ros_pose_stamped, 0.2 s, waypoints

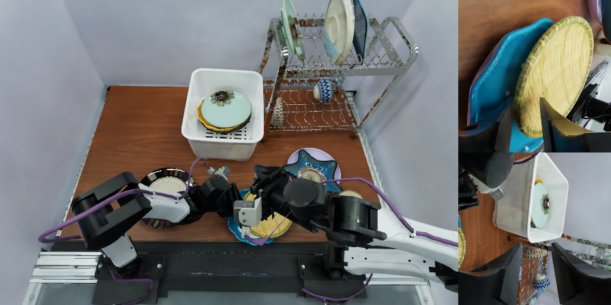R 175 -54 295, 60 68 -41, 48 10 87, 35. L 178 -42 35, 34 -70 -63, -1 -67 74, 30. Camera -114 27 875, 52 -2 -85, 0 -100 2
right_pose: {position: {x: 0.1753, y: -0.0544, z: 0.2953}, orientation: {x: 0.412, y: 0.732, z: 0.530, w: 0.114}}
right_gripper: {position: 0.0355}
left_pose: {position: {x: 0.1777, y: -0.0418, z: 0.0346}, orientation: {x: 0.901, y: 0.066, z: 0.158, w: 0.398}}
left_gripper: {position: 0.0299}

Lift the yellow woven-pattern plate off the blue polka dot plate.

right_pose: {position: {x: 0.1747, y: -0.0559, z: 0.2986}, orientation: {x: 0.410, y: 0.730, z: 0.534, w: 0.114}}
right_gripper: {position: 0.0362}
left_pose: {position: {x: 0.1772, y: -0.0396, z: 0.0317}, orientation: {x: 0.902, y: 0.072, z: 0.157, w: 0.395}}
left_gripper: {position: 0.0301}
